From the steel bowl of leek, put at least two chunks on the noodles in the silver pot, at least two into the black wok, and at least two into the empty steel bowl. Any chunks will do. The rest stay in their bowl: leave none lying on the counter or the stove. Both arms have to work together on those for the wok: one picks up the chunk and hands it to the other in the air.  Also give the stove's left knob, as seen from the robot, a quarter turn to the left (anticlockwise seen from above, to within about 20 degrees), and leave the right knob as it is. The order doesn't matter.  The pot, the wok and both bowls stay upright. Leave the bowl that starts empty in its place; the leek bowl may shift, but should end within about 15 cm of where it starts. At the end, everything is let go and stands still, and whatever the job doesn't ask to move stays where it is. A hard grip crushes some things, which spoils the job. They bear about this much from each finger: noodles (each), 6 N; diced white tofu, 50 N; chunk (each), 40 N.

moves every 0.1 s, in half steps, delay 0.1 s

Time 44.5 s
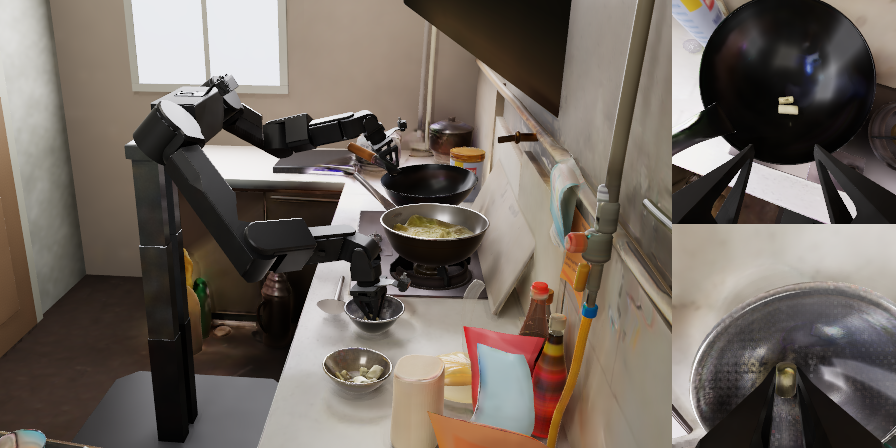C520 R522706635515599492462498407024e458639600 L547654814553584513522501402068e449628827

R512486495502502496516 L498504496
R512486495502504496511 L498504498
R512486495 L498504498
R510490495 L498504502
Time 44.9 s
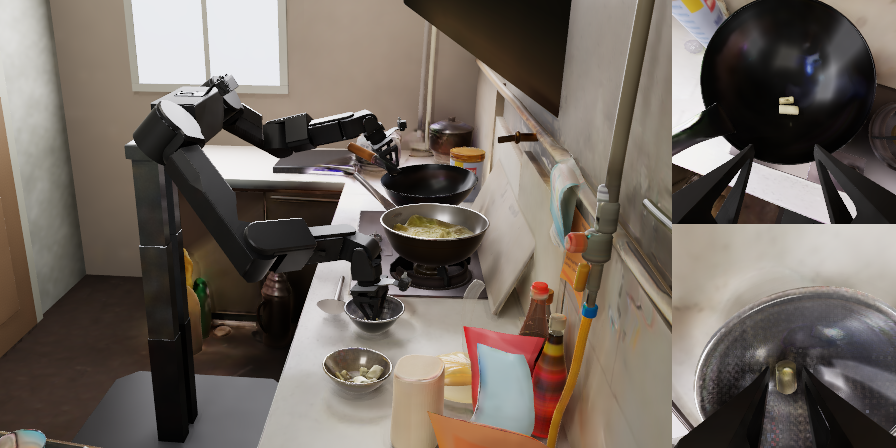C520 R523705635516599493462499408036e458639600 L547655813552584512522501402068e448628827

R506492495
R506494495
R504494498
R502496498
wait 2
R499460490
R498424482
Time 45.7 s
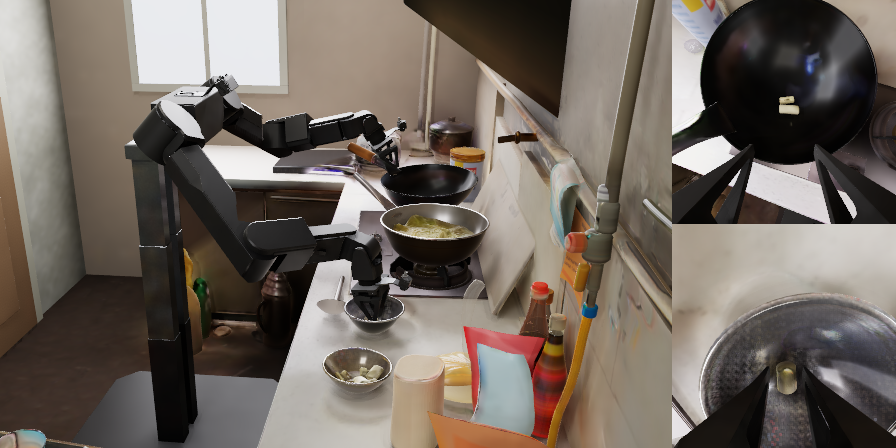C520 R523704635514599493460500408036e457637598 L547655813552584512522501402068e448628827

R502400460499502494500
R494406440497506494500
R478430418500514496500
R474442404504520496500
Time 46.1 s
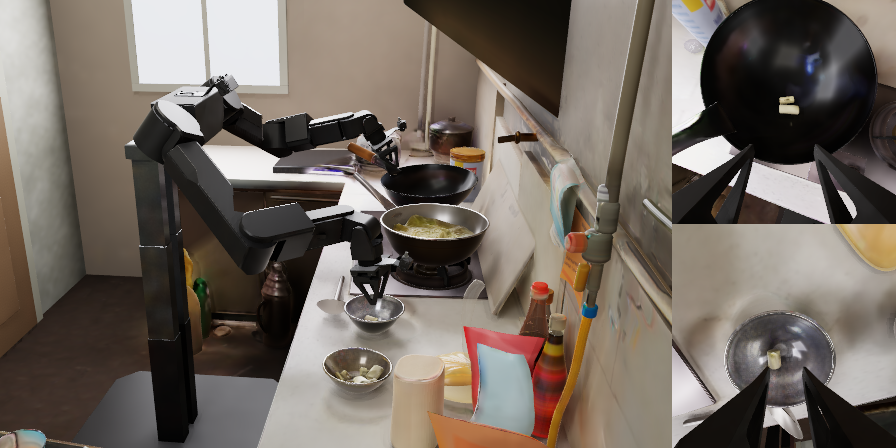C520 R521686623516598493453502412036e453628588 L547655814552584512522501402068e448628827

R472456382505530493500
R469470368505536491500
R462490363507540493495
R458500362508542495495
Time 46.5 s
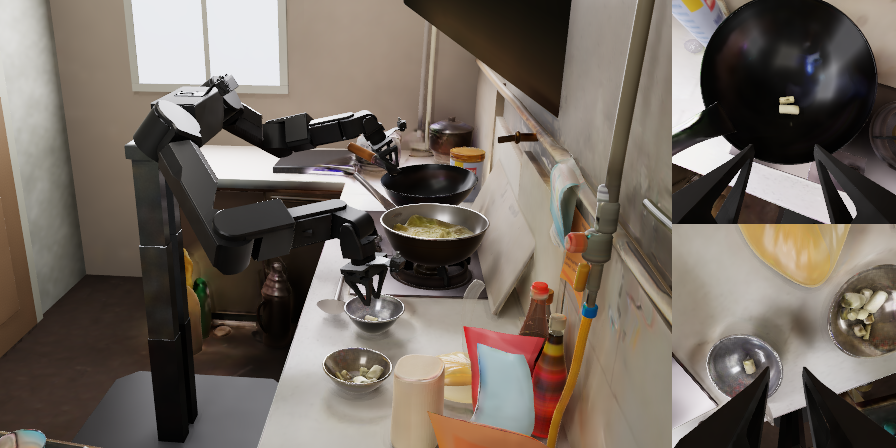C520 R517679599521598495434511426033e441625578 L547655814552584512522501402068e448628827

R464504361506540495500
R465512357506540495500
R467532371504534498500
R470544382502530500500
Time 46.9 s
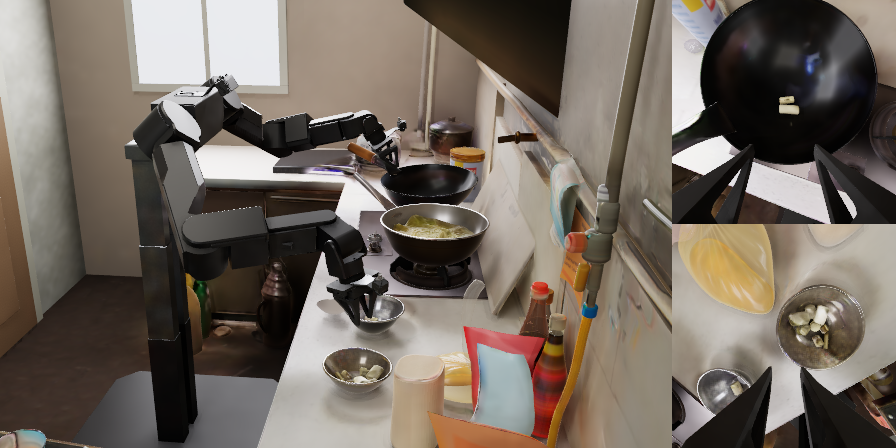C520 R512681576525597494420517443031e430626574 L547655814552584512522501402068e448628827

R477558412502522502500
R483564427502518502500
R490562457502510504500
R496560480503506506500
